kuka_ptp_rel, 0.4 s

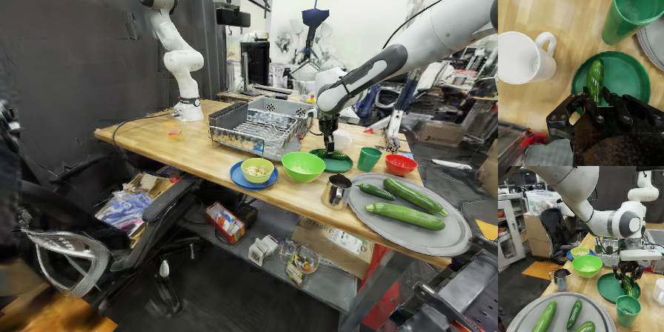R joints -14 60 9 -71 -24 121 -47, 699 -134 29, -16 -20 -97, -78 63 0, 40. Camera 197 529 436, 75 -39 -54, -45 -89 2

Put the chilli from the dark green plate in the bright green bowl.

PTP_REL {A1 -0.01, A2 0.00, A3 0.00, A4 0.00, A5 0.03, A6 -0.03, A7 -0.09}
GRIP(35.9)
